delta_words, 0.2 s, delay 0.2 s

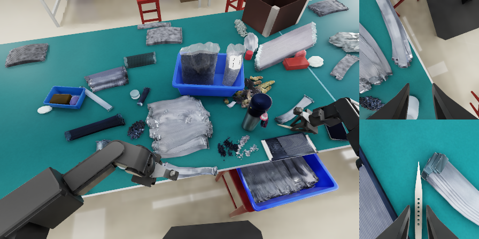R 510 782 431, -45 88 15, 32 0 95, 23. L -120 646 176, 11 99 3, -29 6 -95, 32. Base. Camera 795, -4 85 53, 100 4 0

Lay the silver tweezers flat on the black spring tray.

R right 1 up 1 tipaway 0 close 23 L right 0 open 1 B500500500
